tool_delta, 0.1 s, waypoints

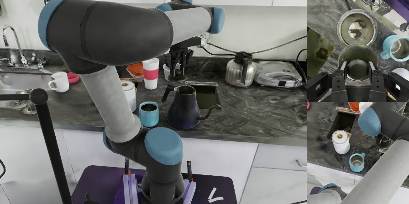R 102 420 898, 0 100 0, -88 0 -48, 35. Camera 635, 0 54 84, 100 0 0

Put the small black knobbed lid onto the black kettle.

R511500500500499500465
